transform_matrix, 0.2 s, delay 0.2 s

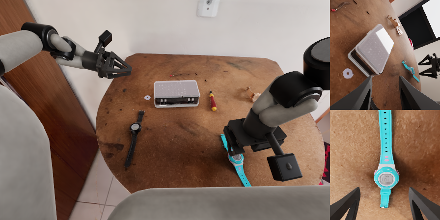R 272 -138 64, -1 0 -100, -17 98 0, 62. L 537 182 132, 3 -94 -34, -56 -30 77, 34. Base. Camera 66 58 443, 68 0 -73, -1 -100 -2
right matrix: -0.985 -0.174 -0.009 0.272 -0.174 0.985 -0.001 -0.138 0.009 0.001 -1.000 0.064; gripper: 0.062
left matrix: 0.828 -0.560 0.026 0.537 -0.170 -0.296 -0.940 0.182 0.534 0.774 -0.340 0.132; gripper: 0.034
base: 0.000 0.000 0.000

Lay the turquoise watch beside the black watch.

right matrix: -0.986 -0.166 0.010 0.279 -0.166 0.986 0.004 -0.135 -0.010 0.003 -1.000 0.061; gripper: 0.057
left matrix: 0.828 -0.560 0.026 0.538 -0.170 -0.297 -0.940 0.183 0.534 0.774 -0.341 0.132
base: 0.000 0.000 -0.001
